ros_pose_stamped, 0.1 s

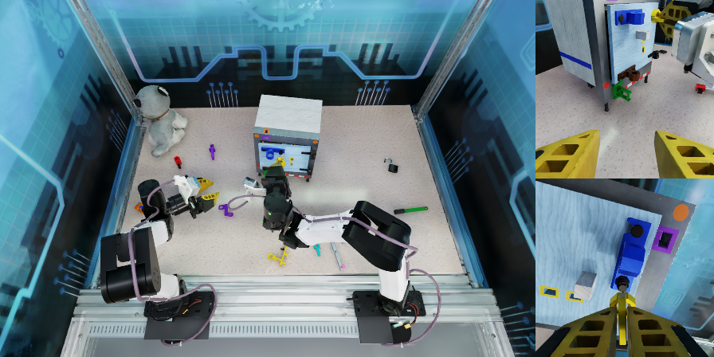R 354 9 205, 99 -10 0, 3 25 97, 4. L 308 212 149, 51 -85 -14, -85 -52 1, 38. Camera -151 34 984, 51 1 -86, 0 -100 -1
right_pose: {position: {x: 0.3539, y: 0.0094, z: 0.2053}, orientation: {x: 0.461, y: 0.536, z: 0.402, w: 0.581}}
right_gripper: {position: 0.0043}
left_pose: {position: {x: 0.3075, y: 0.2124, z: 0.1490}, orientation: {x: 0.661, y: -0.369, z: 0.569, w: 0.322}}
left_gripper: {position: 0.0383}

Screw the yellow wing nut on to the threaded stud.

right_pose: {position: {x: 0.3571, y: 0.0087, z: 0.2046}, orientation: {x: 0.463, y: 0.536, z: 0.402, w: 0.580}}
right_gripper: {position: 0.0000}
left_pose: {position: {x: 0.3074, y: 0.2124, z: 0.1492}, orientation: {x: 0.660, y: -0.369, z: 0.569, w: 0.322}}
left_gripper: {position: 0.0381}
